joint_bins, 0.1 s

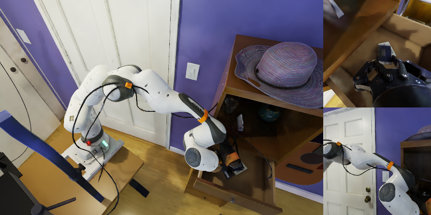R joints -49 39 -29 -97 87 144 84, 744 262 -451, 44 54 -72, 76 -64 -1, 53. Camera 651 -211 404, -37 53 -76, 82 57 0

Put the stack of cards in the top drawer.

128 129 128 128 129 128 127 39
